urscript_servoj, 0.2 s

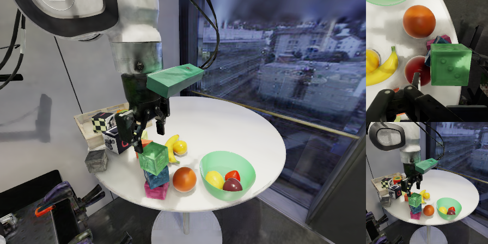R joints -19 -15 -1 -146 0 131 -126, 405 -146 179, 1 0 -100, -96 -29 -1, 79. Camera 255 -418 399, 60 63 -48, 72 -69 -1
servoj([-0.3325, -0.2670, -0.0132, -2.5464, 0.0078, 2.2878, -2.1920])
rq_move(26)

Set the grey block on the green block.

servoj([-0.3157, -0.3554, 0.0357, -2.5974, 0.0326, 2.2441, -1.9964])
rq_move(25)
